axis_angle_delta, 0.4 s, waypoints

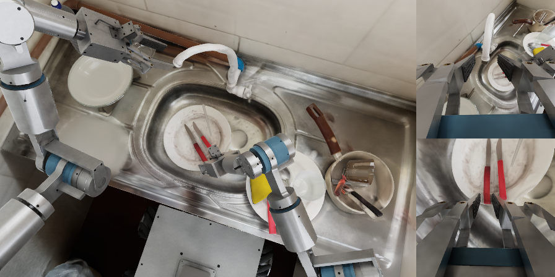R 471 70 -20, 11 29 -95, 70 -70 -13, 26. L 640 234 271, 37 -52 -77, -81 -59 1, 48. Camera 307 18 912, 25 8 -96, 30 -96 0

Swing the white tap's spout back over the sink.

right position: -0.5 -0.9 3.5; rotation: 0.15 0.10 0.98 0.9; gripper: 3.1
left position: -0.2 -0.1 -0.4; rotation: 0.26 0.96 -0.11 0.3; gripper: 5.0
